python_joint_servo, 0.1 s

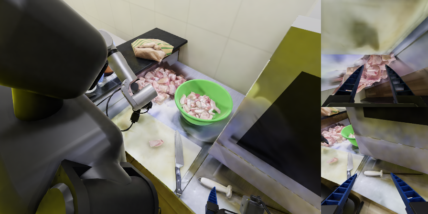R joints 47 -38 -48 -125 74 -58 34, 245 -406 206, 75 33 -58, 41 -91 0, 102. L joints -93 37 -109 -103 -118 -84 -34, 387 198 65, 31 49 -82, -51 81 29, 65. Camera 31 -287 762, 47 42 -78, 68 -73 1
right.servo_j([0.822, -0.661, -0.835, -2.186, 1.285, -1.014, 0.600])
right.gripper.move(0.102)
left.servo_j([-1.616, 0.647, -1.897, -1.791, -2.067, -1.461, -0.585])
left.gripper.move(0.065)

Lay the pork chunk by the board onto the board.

left.servo_j([-1.570, 0.643, -1.928, -1.721, -2.107, -1.407, -0.557])
